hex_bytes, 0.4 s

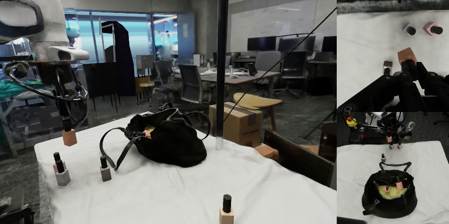R -303 195 525, -1 100 -4, -54 3 84, 17. Camera 395, -2 32 95, 100 5 0

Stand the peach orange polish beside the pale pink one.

8EF6F69DB7F77FF80AFEF
